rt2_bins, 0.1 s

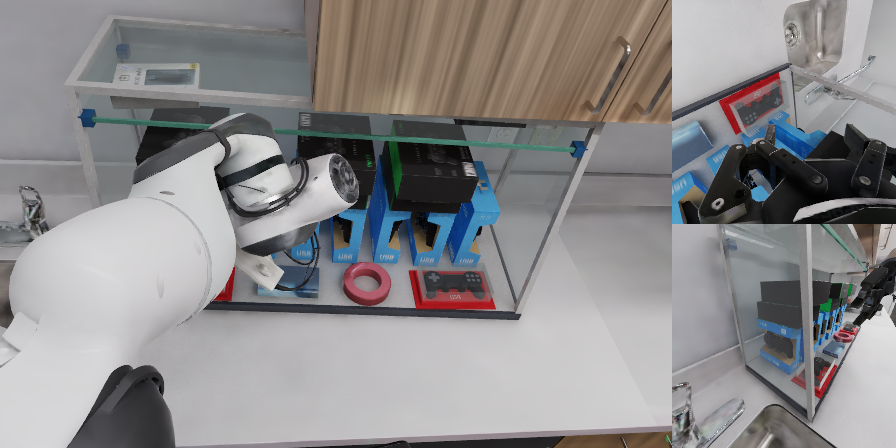R 518 -98 238, 35 62 -70, 17 70 70, 82. Camera -122 -204 923, 69 -14 -71, -10 -99 10

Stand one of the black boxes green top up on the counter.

0 132 127 133 141 125 125 0
